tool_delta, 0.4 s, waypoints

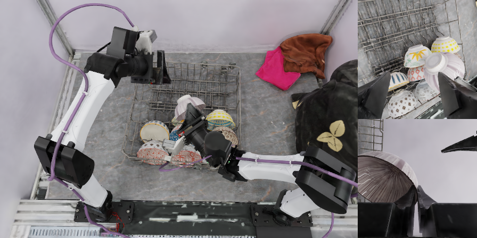R 20 734 438, -56 4 82, -15 -99 -5, 5. L -79 690 523, 53 68 50, 85 -38 -37, 73. Camera 978, -2 88 48, 100 2 0

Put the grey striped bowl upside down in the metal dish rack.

R474539438469524492495 L491540506487486479502
